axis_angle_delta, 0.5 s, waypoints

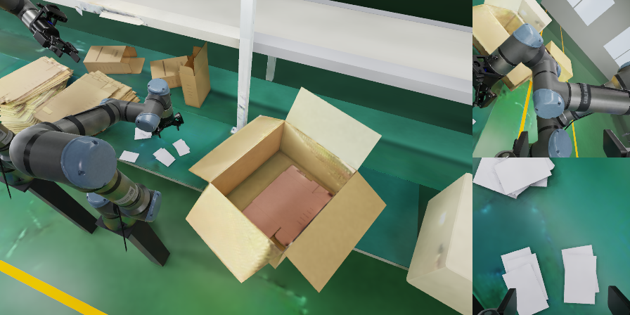R 391 -311 129, 7 13 -99, 80 -60 -3, 87. L 329 -19 497, -33 -89 -32, -67 -1 74, 75. Camera -237 -911 1115, 52 22 -83, 38 -92 0

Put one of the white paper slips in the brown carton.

right position: -10.1 14.4 -6.4; rotation: 0.34 -0.12 0.93 43.4; gripper: 8.8
left rotation: 0.29 -0.90 0.34 0.1; gripper: 7.5
